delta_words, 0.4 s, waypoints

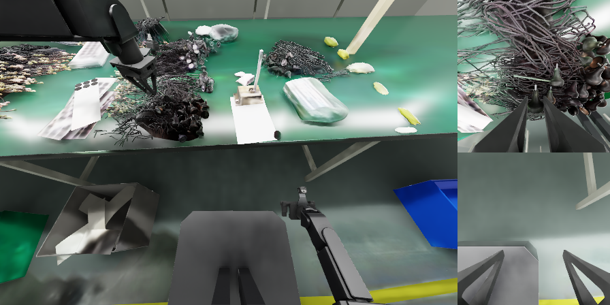R 309 668 99, 0 87 49, 100 0 0, 99. L -258 260 388, -1 100 0, 94 0 -33, 26. Base. Camera 351, 0 86 50, 100 0 0

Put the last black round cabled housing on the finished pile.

R right 0 L right 1 down 18 near 3 tipright 1 close 6
